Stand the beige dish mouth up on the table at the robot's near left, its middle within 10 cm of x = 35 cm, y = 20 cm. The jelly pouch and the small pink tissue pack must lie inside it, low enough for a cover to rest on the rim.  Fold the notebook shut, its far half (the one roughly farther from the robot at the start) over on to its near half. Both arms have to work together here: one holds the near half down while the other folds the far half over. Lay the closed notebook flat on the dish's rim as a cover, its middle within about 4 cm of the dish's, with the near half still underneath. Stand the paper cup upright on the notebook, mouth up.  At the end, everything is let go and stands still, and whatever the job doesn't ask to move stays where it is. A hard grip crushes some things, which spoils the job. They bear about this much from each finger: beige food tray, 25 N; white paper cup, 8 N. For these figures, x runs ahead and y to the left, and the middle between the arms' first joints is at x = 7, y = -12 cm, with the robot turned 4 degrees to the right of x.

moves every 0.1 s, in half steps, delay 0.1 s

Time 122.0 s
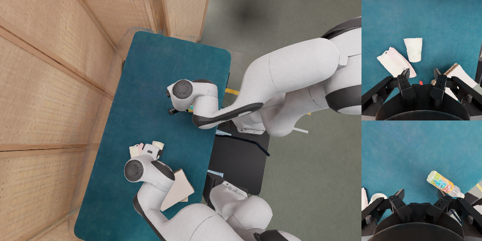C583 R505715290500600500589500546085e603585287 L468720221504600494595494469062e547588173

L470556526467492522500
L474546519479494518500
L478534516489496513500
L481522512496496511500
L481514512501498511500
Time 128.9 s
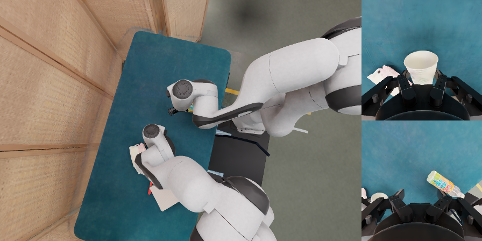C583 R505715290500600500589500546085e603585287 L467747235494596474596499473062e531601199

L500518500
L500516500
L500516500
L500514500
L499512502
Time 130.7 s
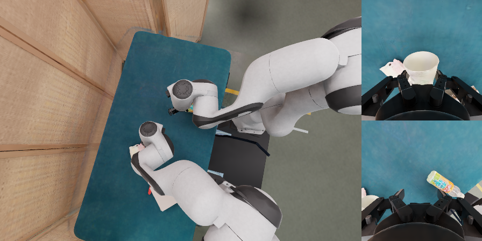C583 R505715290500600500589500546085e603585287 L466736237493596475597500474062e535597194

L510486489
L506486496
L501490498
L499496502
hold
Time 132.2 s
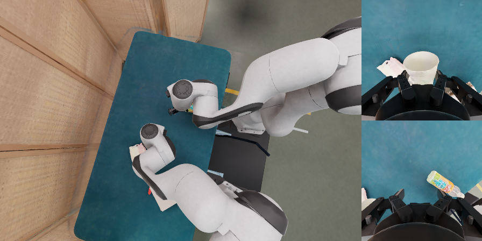C583 R505715290500600500589500546085e603585287 L468735235494597475596499472062e537595191

L496500505
L496500505
L496500505
L497500503
hold
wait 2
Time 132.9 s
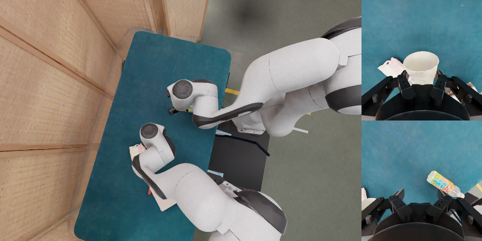C583 R505715290500600500589500546085e603585287 L467735235493597475596499472062e537595191

hold
L500476500
L500452500
L505416493505500498500
L510382484510500495500
L518382466525504490500
L526392450537508483500
L537420428545510480500
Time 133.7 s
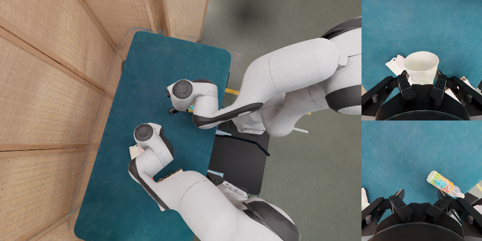C583 R505715290500600500589500546085e603585287 L466722236496598482596499473062e541592185

L547444413547510480500
L553462408549510481500
L553474413550512483500
L552482416551512486500
L551486420551512488500
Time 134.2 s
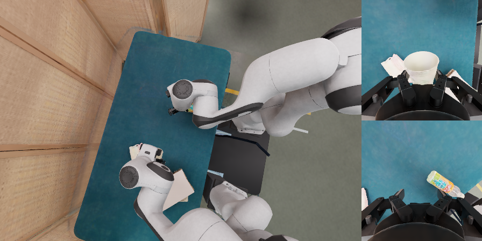C583 R505715290500600500589500546085e603585287 L470713223511599510595493469062e551587169

L551488420553510489500
L554488423553510487500
L556486424554510485500
L556484429554510485500
L554482430555510487500
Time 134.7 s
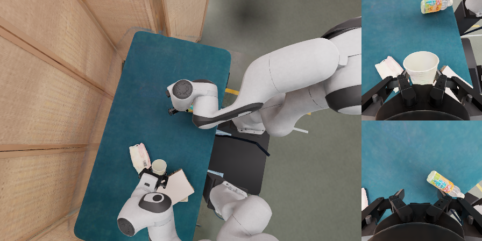C583 R505715290500600500589500546085e603585287 L476712209521589540593495463062e555586158

L553484434555510487500
L552484435555510487500
L550486435555508487500
L546490433555508487500
L541496431555508487500
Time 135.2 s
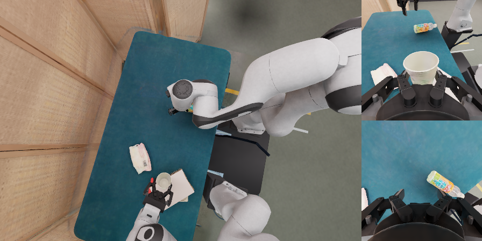C583 R505715290500600500589500546085e603585287 L483709195529569566591500459062e554587153

L535502430553508489500
L531510428551508488500
L527530435539508490500
L521544444528506493500
L518550455517506493500
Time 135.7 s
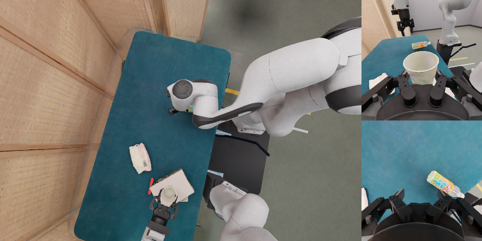C583 R505715290500600500589500546085e603585287 L489708183534544583591507459062e540589159

L516544465513506494500
L514536479510506495500
L510530491507504498500
L507524498507504498500
L506520500506502500500
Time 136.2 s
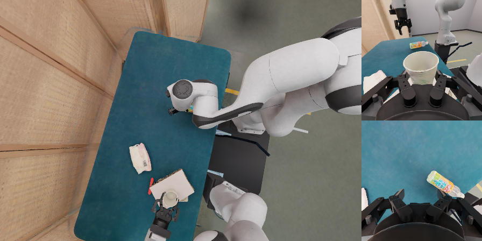C583 R505715290500600500589500546085e603585287 L491716178536539585590507458062e525595166

L506518500506502500500
L506516500
L508514501
L508508501
L508502501
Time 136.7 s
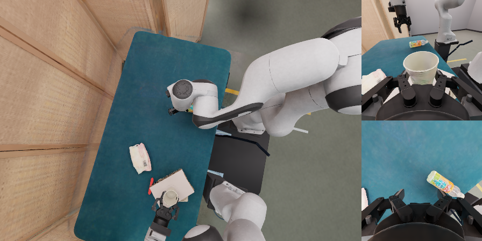C583 R505715290500600500589500546085e603585287 L491719178537538585590507458062e521598168

L508498501
L508496501
L508496501
L508496501
L506498500
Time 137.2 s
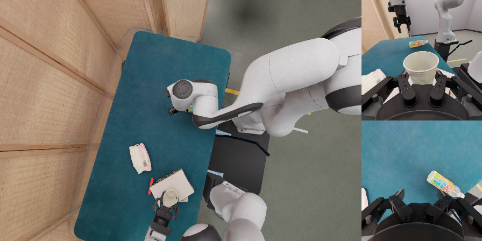C583 R505715290500600500589500546085e603585287 L491720178537538585590508457062e520599169

L504498501
L502500501
hold
hold
hold
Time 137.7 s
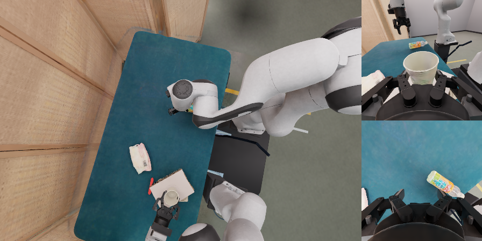C583 R505715290500600500589500546085e603585287 L492720178537536585590508457062e519599169

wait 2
L500510500
L500518500
L500520500
L501524498
L501524498
L501522498
L501520498
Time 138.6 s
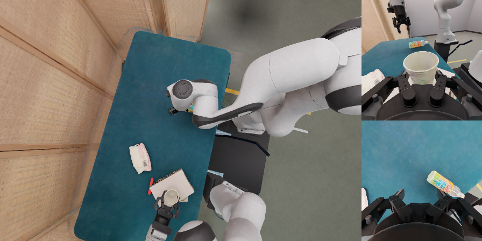C583 R505715290500600500589500546085e603585287 L492722178537536586590508457062e516601169

L499518497
L499516497
L498514499
L498510499
L498508499
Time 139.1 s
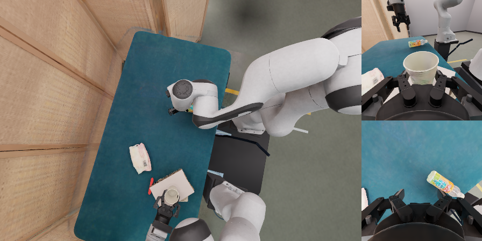C583 R505715290500600500589500546085e603585287 L492725178537536586590508457062e514603170

L498506499498500499523
L498506499498500499523
L499506497498500499521
L499504497497500501512
hold
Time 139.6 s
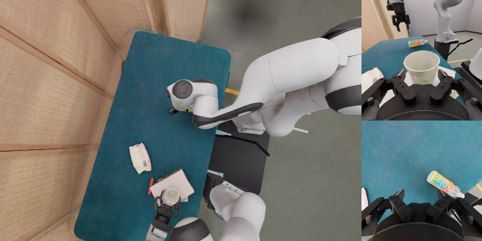C583 R505715290500600500589500546085e603585287 L492725178538536586590508457083e513603170

hold
hold
hold
hold
hold
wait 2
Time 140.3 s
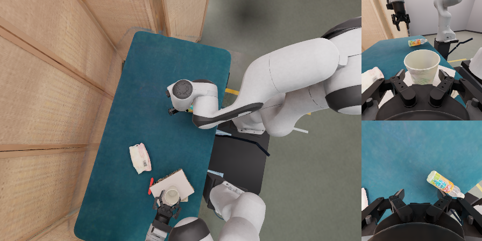C583 R505715290500600500589500546085e603585287 L492726178538536585590508457085e513603170

hold
hold
hold
hold
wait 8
L490490475
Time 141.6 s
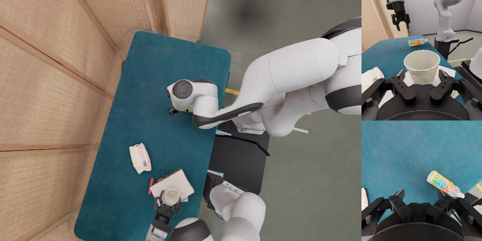C583 R505715290500600500589500546085e603585287 L492726178537537585590508457085e514603170

L478480452
L469466430
L462454413
L461446410
L462428413502502494500
L465414418503504492500
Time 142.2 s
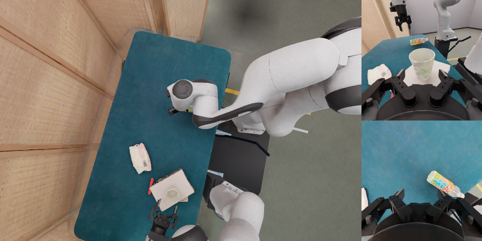C583 R505715290500600500589500546085e603585287 L487721166535538586590511458085e514602166

L469410430501504492500
L474408440501504492500
L484432461501504492500
L493456478501504492500
L499478489501504492500
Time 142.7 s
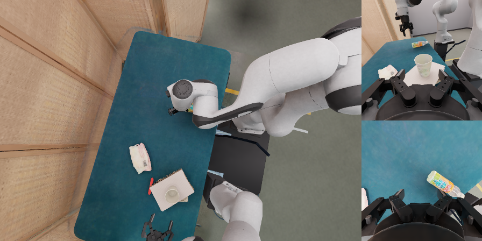C583 R505715290500600500589500546085e603585287 L481708155535538586590511458085e517600161

L504488495501504490500
L505492498501504490500
L505492498501504490500
L502494494501504492500
L499498496
